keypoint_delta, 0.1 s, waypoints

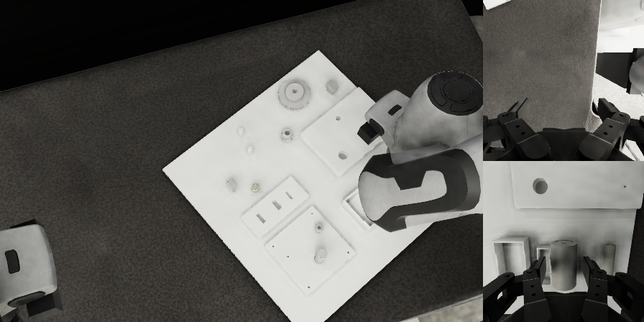R 263 994 348, 0 100 0, 76 0 65, 46. L -253 723 87, 3 100 -2, 33 -3 -94, 85. Camera 1033, 0 93 36, 100 0 0

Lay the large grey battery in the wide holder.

R501498498496500497503500503
